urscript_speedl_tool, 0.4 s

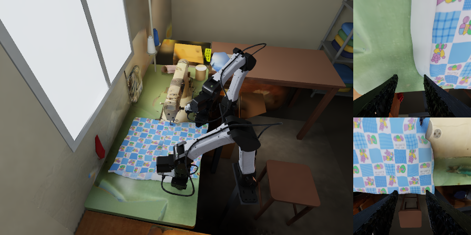R 126 859 771, -19 98 4, 22 1 98, 57. L 21 912 431, 2 100 0, 25 0 97, 53. Camera 964, 0 73 68, 100 0 0

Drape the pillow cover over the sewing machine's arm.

speedl(in_tool([0.000, 0.000, 0.000, 0.00, 0.00, 0.00]), a=5) # right
rq_move(102) # right
speedl(in_tool([0.001, 0.000, 0.039, 0.00, 0.00, 0.00]), a=5) # left
rq_move(109) # left
